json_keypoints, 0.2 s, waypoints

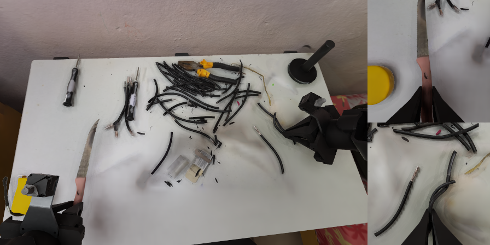R 447 -217 22, 30 40 -87, 79 -61 -1, 4. L 332 230 49, 51 -12 -85, -21 -98 1, 14. Camera 329 79 459, 34 -12 -93, -9 -99 10
{"right": {"points": [411.0, -264.7, 126.4, 437.7, -209.7, 22.4, 456.4, -224.2, 22.2]}, "left": {"points": [271.3, 244.6, 151.4, 328.8, 213.9, 49.2, 335.9, 246.9, 48.9]}}

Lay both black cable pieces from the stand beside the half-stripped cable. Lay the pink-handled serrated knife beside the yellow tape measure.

{"right": {"points": [410.9, -269.7, 116.8, 439.3, -216.1, 12.8, 455.1, -228.4, 12.7]}, "left": {"points": [263.2, 268.5, 143.6, 324.9, 241.7, 43.2, 330.1, 269.4, 43.0]}}
